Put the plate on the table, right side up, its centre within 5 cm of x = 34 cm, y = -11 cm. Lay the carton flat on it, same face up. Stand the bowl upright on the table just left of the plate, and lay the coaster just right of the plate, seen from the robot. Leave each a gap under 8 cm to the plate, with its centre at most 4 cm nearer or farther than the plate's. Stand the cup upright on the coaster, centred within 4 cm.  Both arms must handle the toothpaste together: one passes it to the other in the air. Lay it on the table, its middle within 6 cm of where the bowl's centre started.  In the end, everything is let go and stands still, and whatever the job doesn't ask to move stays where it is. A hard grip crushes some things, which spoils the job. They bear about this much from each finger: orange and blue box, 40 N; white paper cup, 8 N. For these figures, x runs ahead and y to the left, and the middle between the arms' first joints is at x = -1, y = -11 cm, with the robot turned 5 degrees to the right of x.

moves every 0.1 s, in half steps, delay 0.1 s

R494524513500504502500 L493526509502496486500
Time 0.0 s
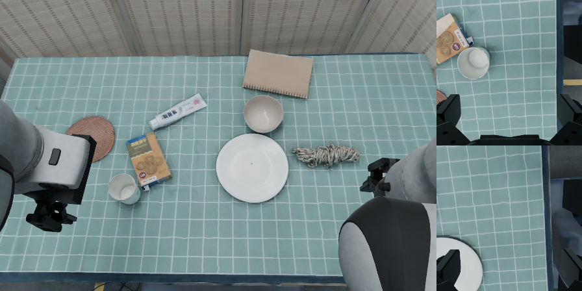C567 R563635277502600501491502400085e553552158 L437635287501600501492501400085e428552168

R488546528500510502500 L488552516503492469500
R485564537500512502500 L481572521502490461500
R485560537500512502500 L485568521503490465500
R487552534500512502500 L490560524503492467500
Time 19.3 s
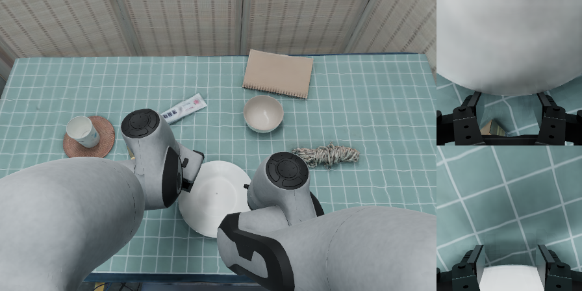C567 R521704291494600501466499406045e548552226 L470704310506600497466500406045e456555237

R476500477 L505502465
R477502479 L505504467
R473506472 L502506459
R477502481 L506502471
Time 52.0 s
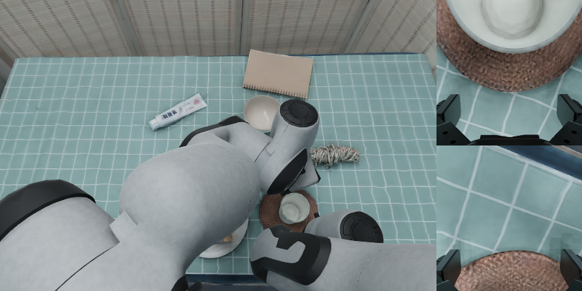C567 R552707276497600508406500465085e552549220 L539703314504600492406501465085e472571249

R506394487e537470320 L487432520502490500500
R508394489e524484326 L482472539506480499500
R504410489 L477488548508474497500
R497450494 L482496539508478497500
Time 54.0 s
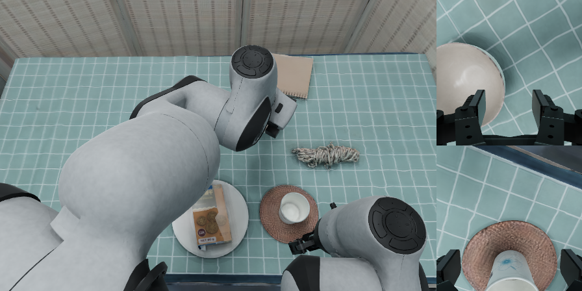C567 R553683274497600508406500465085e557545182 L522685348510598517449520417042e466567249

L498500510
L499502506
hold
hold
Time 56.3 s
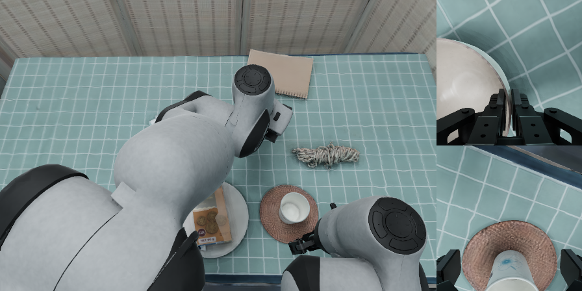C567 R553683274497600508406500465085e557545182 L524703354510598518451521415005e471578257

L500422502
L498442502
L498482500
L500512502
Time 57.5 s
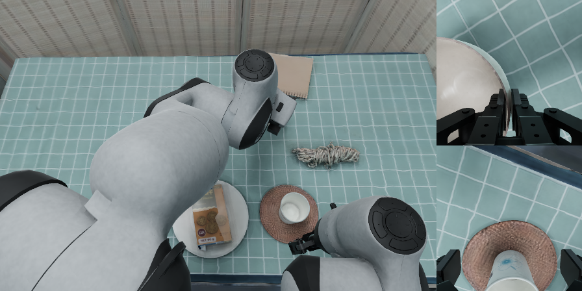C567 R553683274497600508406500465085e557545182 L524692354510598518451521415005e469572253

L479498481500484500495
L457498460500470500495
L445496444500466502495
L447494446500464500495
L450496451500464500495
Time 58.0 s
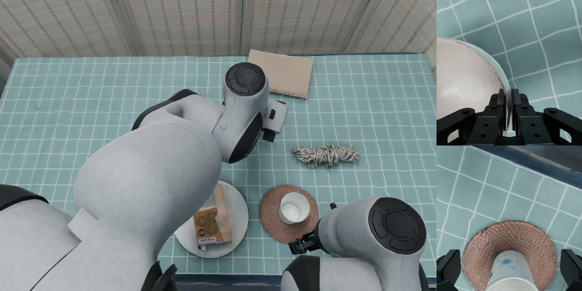C567 R553683274497600508406500465085e557545182 L516692346506598520471520407005e468567247

L450496451500464500495
L450496449500464502495
L450494449502464502495
L448496451502464502495
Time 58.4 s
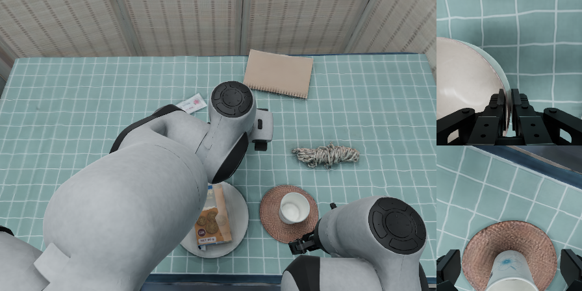C567 R553683274497600508406500465085e557545182 L505691336500598520498520402005e466561240

L448496449500466500495
L450496451500466500495
L450494451500464500495
L450496449500464502495
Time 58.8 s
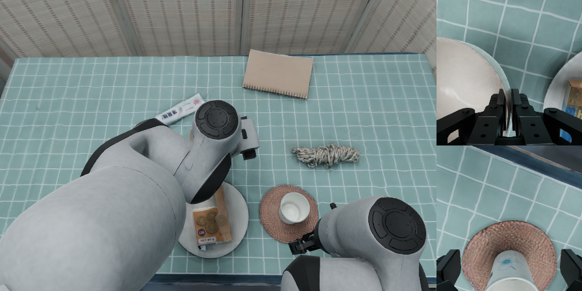C567 R553683274497600508406500465085e557545182 L494690326495598520525520405005e462556233

L450494449500466502495
L450494449500466500495
L450494449500464500495
L448496449500464500495
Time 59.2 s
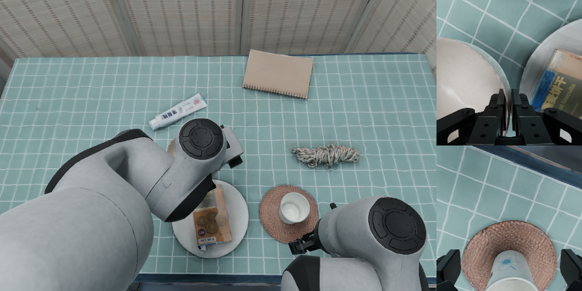C567 R553683274497600508406500465085e557545182 L484690316490598518550520416005e455551227

L452496449500464502495
L450496449500464502495
L450494451500466502495
L452494455500464500495
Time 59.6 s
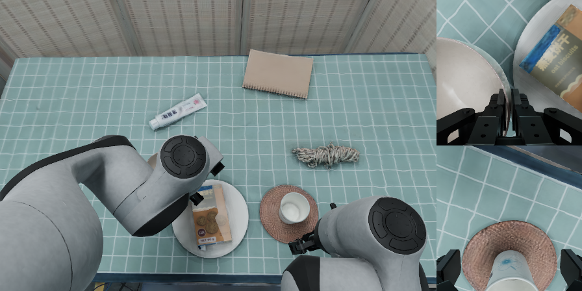C567 R553683274497600508406500465085e557545182 L473689305484598514571521433005e444548223

L455498456500464500495
L459502460500466500495
L464504463502464500495
L462514461500468500495
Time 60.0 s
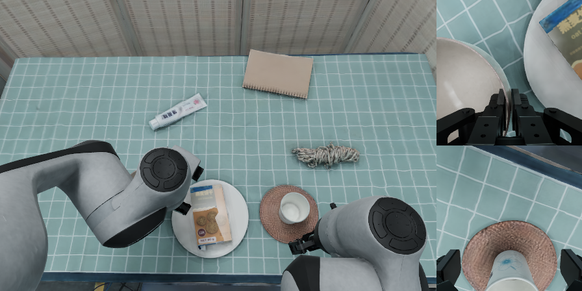C567 R553683274497600508406500465085e557545182 L464689296482598509587521455005e432546221

L462522463500476502495
L476520475500486500495
L490522489502492500495
L493528495500492500495
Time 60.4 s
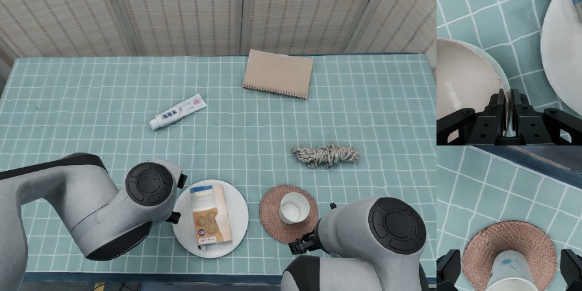C567 R553683274497600508406500465085e557545182 L457693290480598506593521469005e430546220

L493534493500492502495
L497526494500494500495
L500512498
L500512500
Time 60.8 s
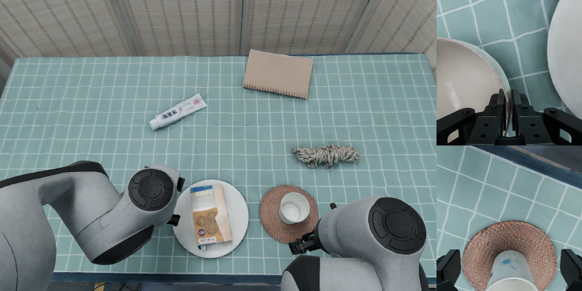C567 R553683274497600508406500465085e557545182 L456699289479598505594521474005e437547223

L500514500
L500518500
L502512500
L502510500
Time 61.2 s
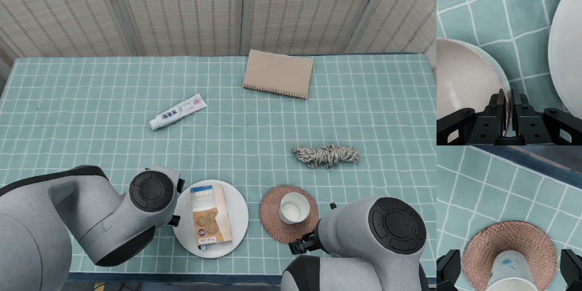C567 R553683274497600508406500465085e557545182 L456701289480598505594521474005e441547225

L500510500
L500510500500500500531
L500506500500500500531
L500500500500500500529
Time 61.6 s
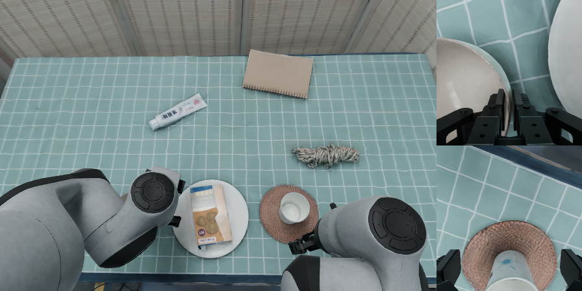C567 R553683274497600508406500465085e557545182 L456703289479598505594521475011e444548226

L500500500500500500521
L500500500500500500512
hold
hold
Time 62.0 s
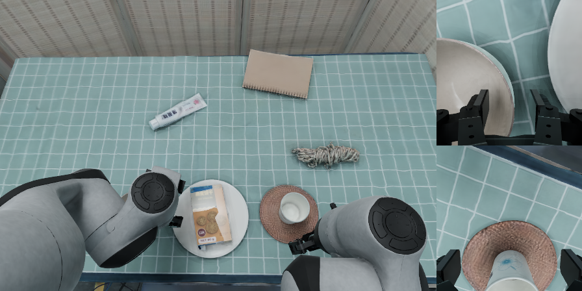C567 R553683274497600508406500465085e557545182 L456703289479598505594521475036e444548226

hold
L508462499
L516424498
L510426525501508496500
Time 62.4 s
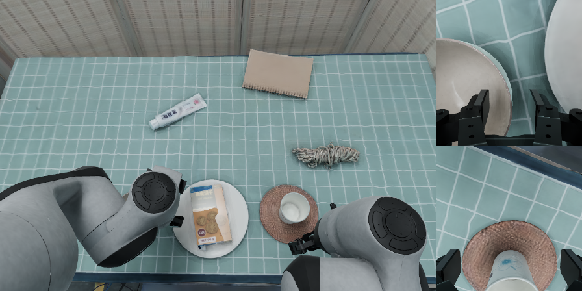C567 R553683274497600508406500465085e557545182 L458699289480598506594521474036e441547224

L496464549503516491500
L492504564505520491500
L500506563506520489500
L498500567506520487500
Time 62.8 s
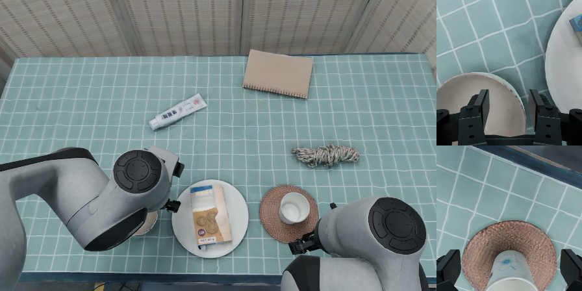C567 R553683274497600508406500465085e557545182 L458691299487599511592516464036e431546221

L492500566504520487500
L496502565504520489530
L500502567506522489530
L498502567506522489527
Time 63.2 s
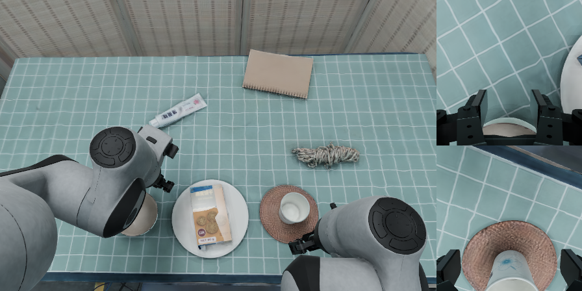C567 R553683274497600508406500465085e557545182 L457691313497599516586510451043e441548226

L494502568506520487518
L495500570506520487510
L500502567504522487500
L498502567504520487500
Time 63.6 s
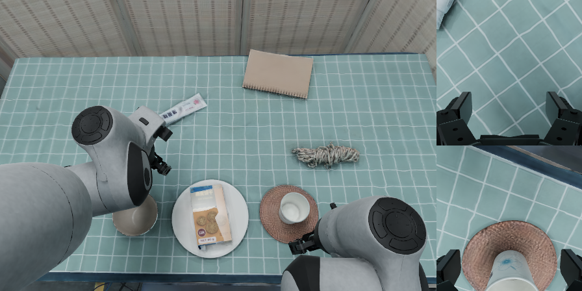C567 R553683274497600508406500465085e557545182 L456690327508598521578506438066e447551233

L497502569506520487500
L496502567506520489500
L500502567506520487500
L499502569506522487500
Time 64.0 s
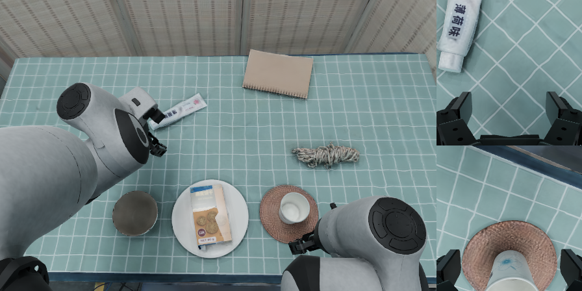C567 R553683274497600508406500465085e557545182 L455690341520595522568503427066e448556242

L497502569506522487500
L498502539503512493500
L503502534503510493500
L505500534503512493500
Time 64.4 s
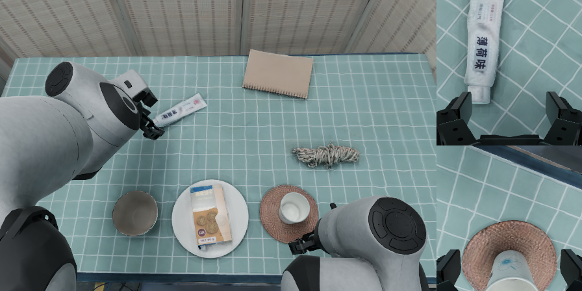C567 R553683274497600508406500465085e557545182 L454690352529593522559501419066e446560250

L497502545503512491500
L494504527501506496500
L503502518501506496500
L507500517503506495500
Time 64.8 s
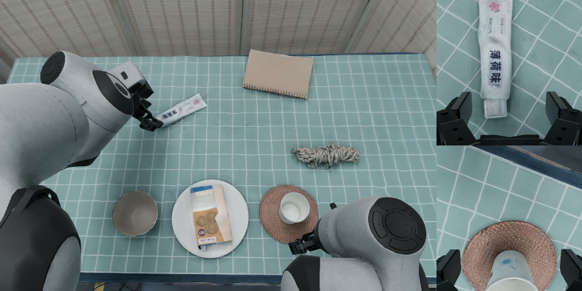C567 R553683274497600508406500465085e557545182 L453690359534591522553500415066e445563254

L499502522501506496500
L497506517502506498500
L502502516502506498500
L502500516
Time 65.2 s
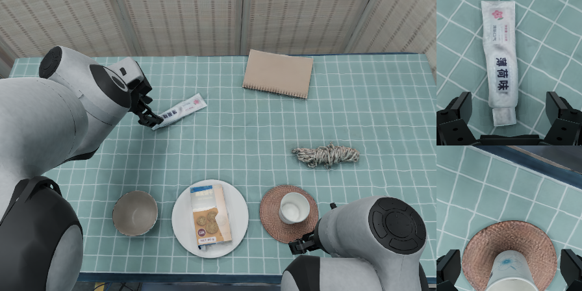C567 R553683274497600508406500465085e557545182 L453690362537590522549500413066e444565256

L500502514501504496500
L500504514501504496500
L501504508
L503502504
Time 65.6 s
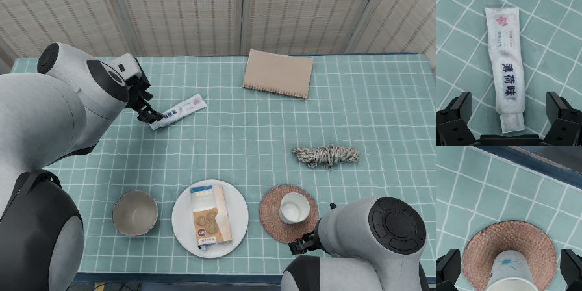C567 R553683274497600508406500465085e557545182 L453690365540589522547500412066e443566258

L504502499
hold
hold
hold
R486500525502490502481 L504528499500496500500
